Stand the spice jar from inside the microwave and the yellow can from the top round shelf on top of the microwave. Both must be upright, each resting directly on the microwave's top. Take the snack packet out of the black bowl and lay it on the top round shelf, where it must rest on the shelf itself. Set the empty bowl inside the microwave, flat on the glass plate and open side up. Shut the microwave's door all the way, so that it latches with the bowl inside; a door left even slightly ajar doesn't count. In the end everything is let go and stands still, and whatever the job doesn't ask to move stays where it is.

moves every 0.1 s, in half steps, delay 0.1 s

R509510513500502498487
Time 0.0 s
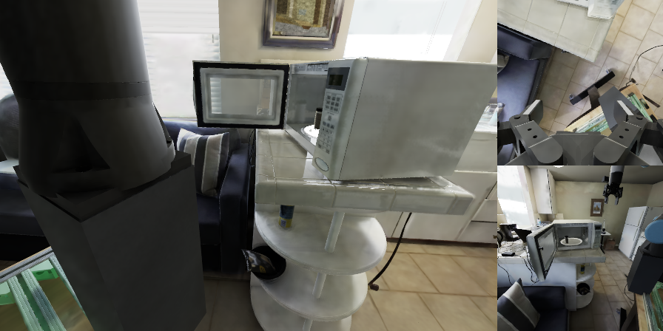C525 R496454381501600502533501406085

R518520524499502494487
R539544555501506488487
R556568579502508484490
R576596607506510475495
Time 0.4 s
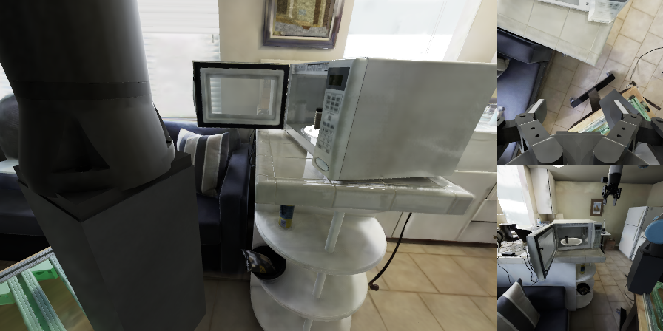C525 R498456384504600502532501405075

R590618628507512469500
R598634644509512463500
R600646649510514459500
R601654651510514455500
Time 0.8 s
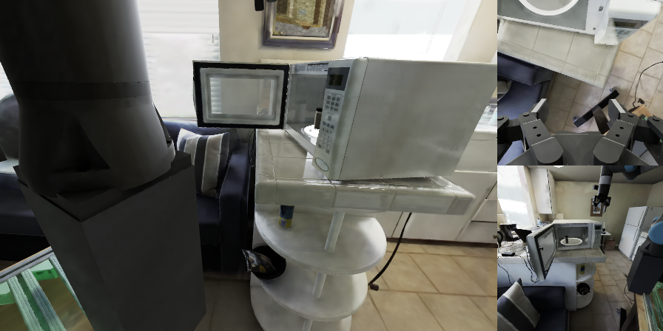C525 R509468399516599505528500404072

R601658651511514451500
R598662649511514447500
R596666648511514445500
R592668646511514441500
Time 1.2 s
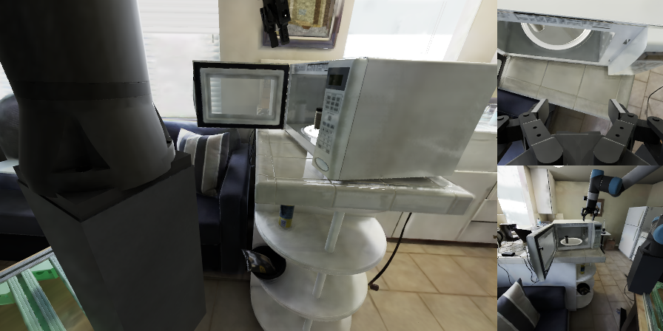C525 R522486417536593508522499402072

R590672642510514439500
R590672642510512437500
R591672640512512435500
R593672638510512435500
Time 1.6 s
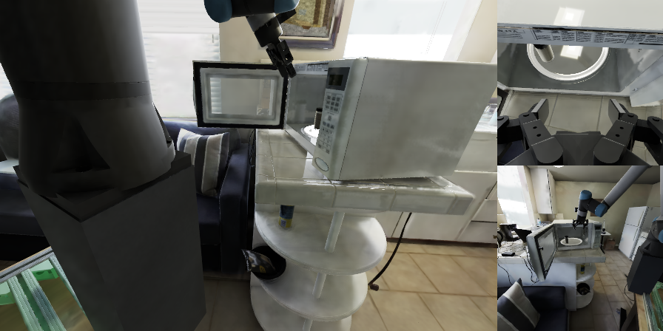C525 R534506435559580509516499401072

R595672636510512435500
R594660626508512439500
R591650616507510443500
R579622589506508455500
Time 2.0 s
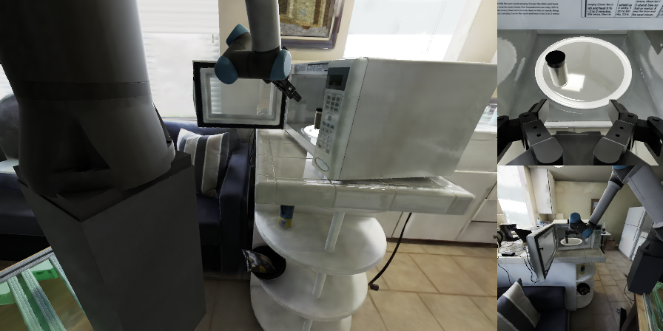C525 R547525453579561509512500401072

R565598568503506466500
R542568542502504478500
R526544524501502488500
R513526511499502494500
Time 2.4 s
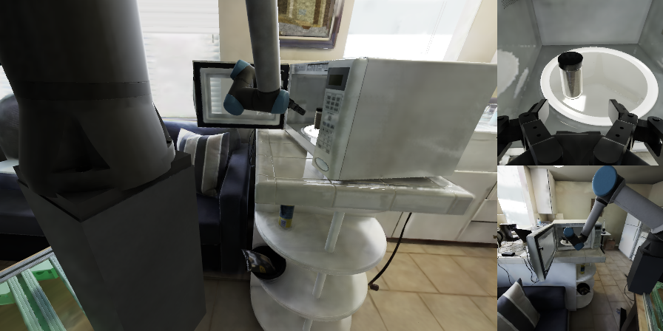C525 R555537462588547508509500400072

R504516504
R500510502
R500508500
R498508498
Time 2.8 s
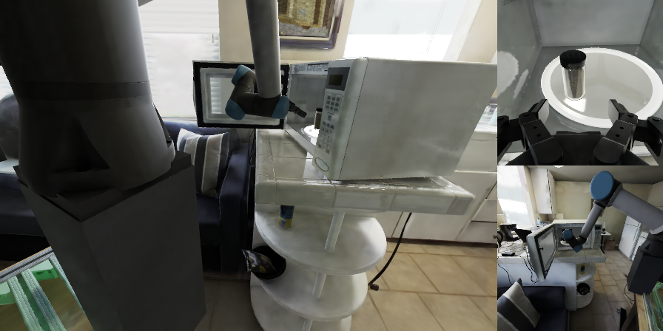C525 R556538463589546507508500400072

R498506498
R498504498
hold
hold
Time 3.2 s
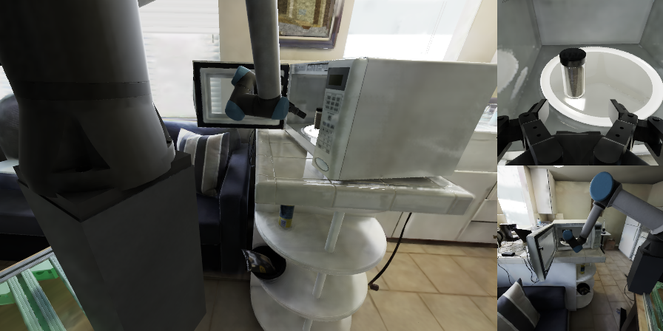C525 R556539463589546507508500400072

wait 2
R514502503
R527504508500500498500
R557510513502500496500
R584516520
R605518522501500494500
R617520523
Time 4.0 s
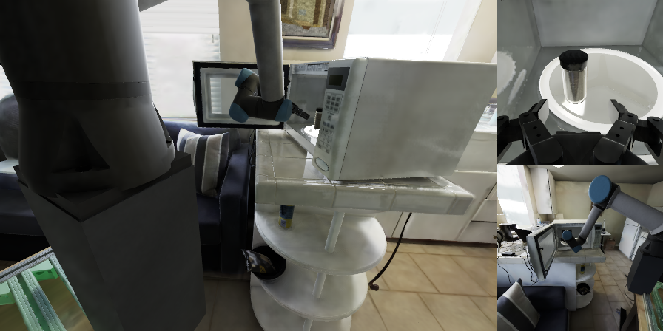C525 R562541464589545507508500400072

R606516518
R594512515
R577510511
R565508508
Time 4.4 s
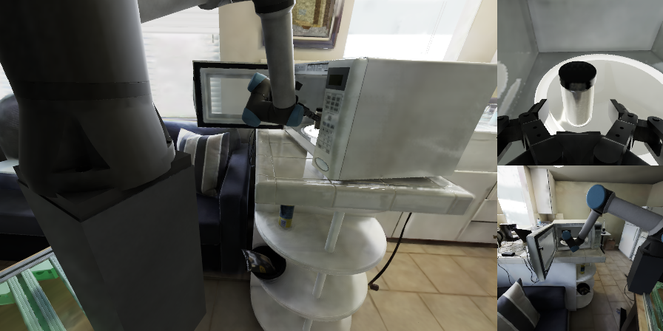C525 R574543467590544507508500400072

R547506506500500498460
R530504503500500498460
R518500502500500498460
R510498501
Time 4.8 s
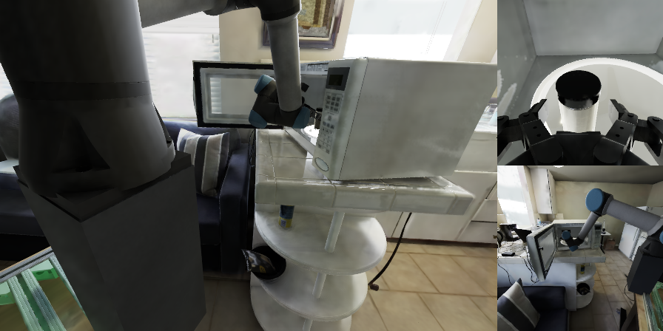C525 R580544467590543507508499400067

R506498501502498500460
R506498499502500500460
R504498500502500500460
R504498500500500500460
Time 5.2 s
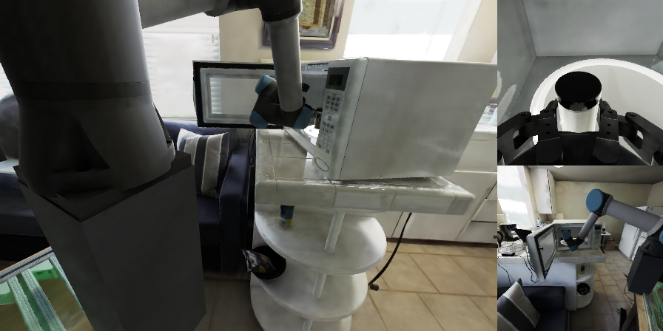C525 R580544467590543507508500400040

R502498500500500500460
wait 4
R486488499500500496490
R472478499499500492490
R441466493499498488490
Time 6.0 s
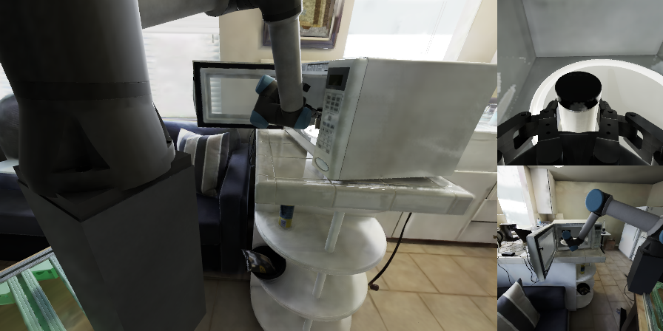C525 R581543467590543507508500400040

R415456490499496486490
R390450484497496488490
R374448482497494488490
R361436479497494492490
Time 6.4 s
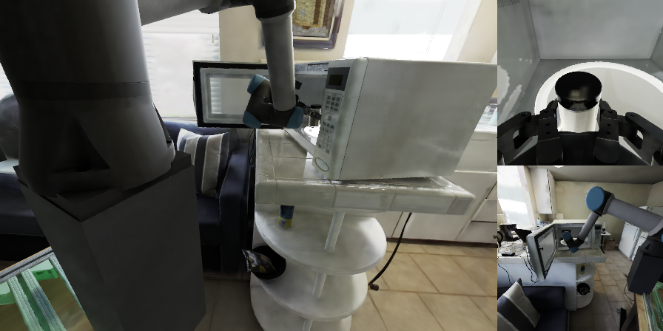C525 R572540466592538508509498400040

R353426476497494494490
R355404473
R357384471
R375366470502498500490
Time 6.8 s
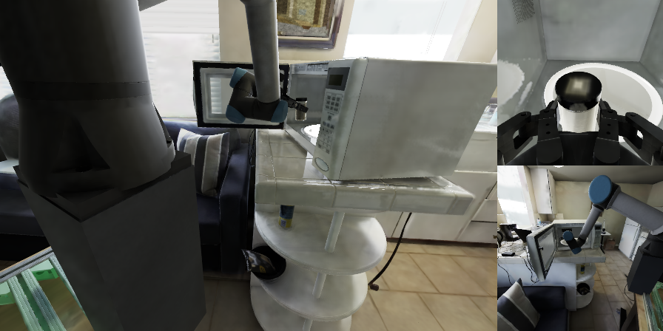C525 R555532464593536510512497401040

R393354470
R415332468504498502490
R433314466
R454296464
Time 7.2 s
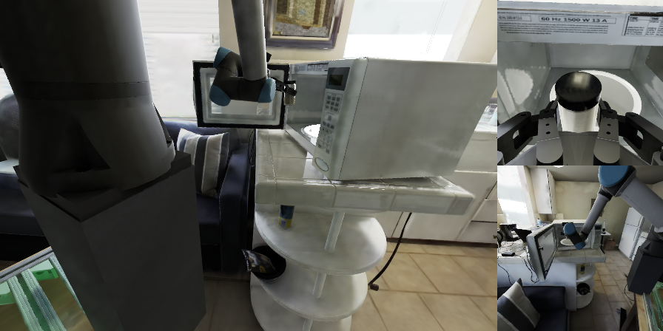C525 R542515461593536511512497401040

R472282460
R496296462502498502490
R517314464
R537350470
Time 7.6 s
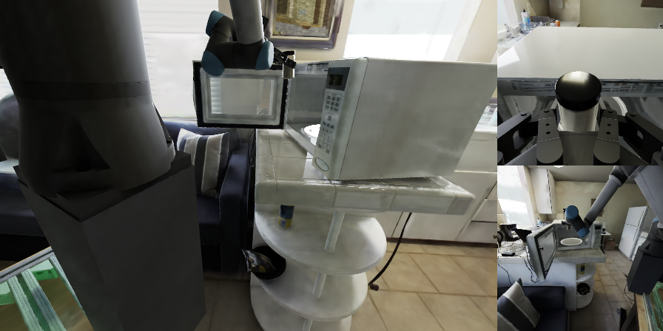C525 R538491457592537512513498401040

R554380473500496504490
R574414477
R589440482501496506490
R613468483501496508490
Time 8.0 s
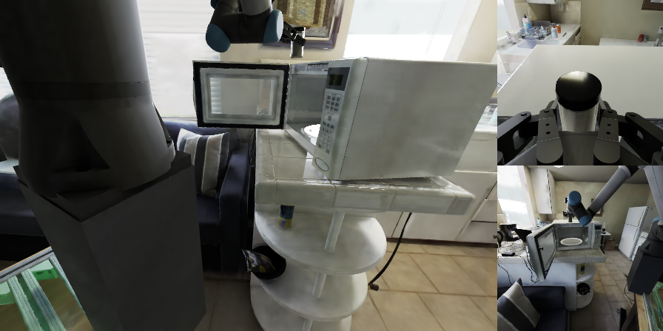C525 R544476454592538513514499401040

R633490488501498510490
R628512490501498508490
R616528493501498508490
R588538496
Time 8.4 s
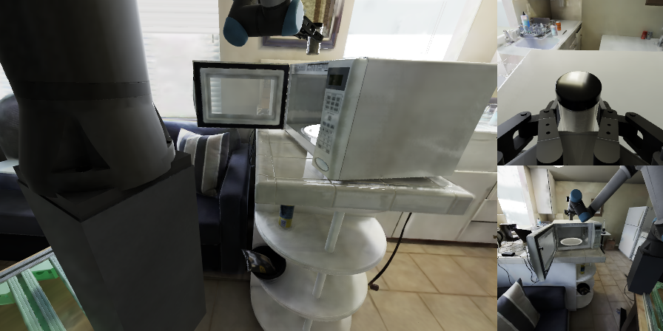C525 R559474452590541514515500401040

R562542500
R538532500
R522522502
R512512501
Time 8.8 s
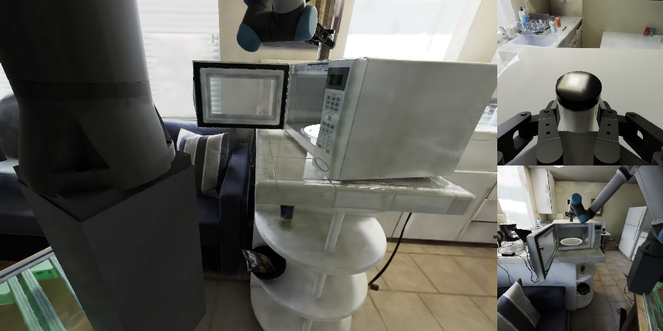C525 R567479452589543514516500401040

R506506501
R502504500
hold
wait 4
R500500500500500500532
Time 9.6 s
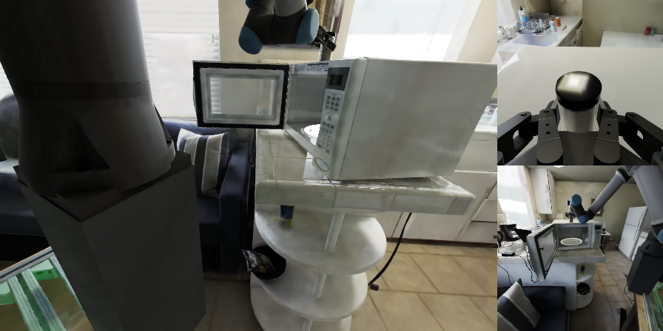C525 R568480452589543515516500401040

R500500500500500500532
R500500500500500500532
R500500500500500500532
R486498497500500500531
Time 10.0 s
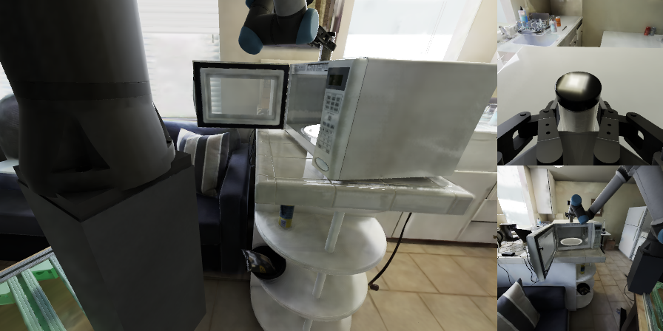C525 R568480452589543515516500401049

R469498495500500500516
R445496491
R426492487
R416494486
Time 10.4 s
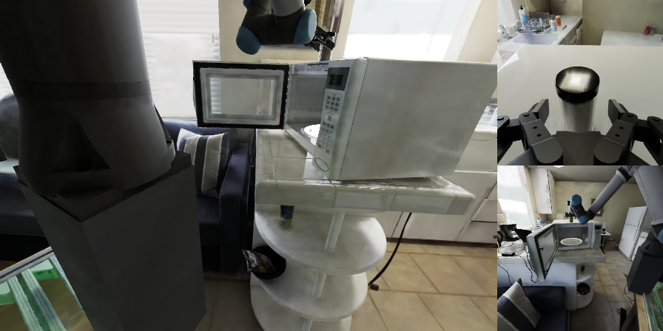C525 R566480452589543515516500401072

R414498484
R404522481502494498511
R395542478502488498511
R381574471504480498511
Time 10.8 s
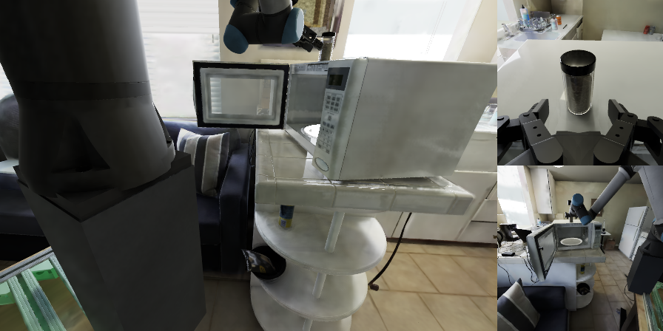C525 R555481450589543515517500401072

R370598468506474497511
R360626463506468497500
R352646460506464499500
R349660458506462499500
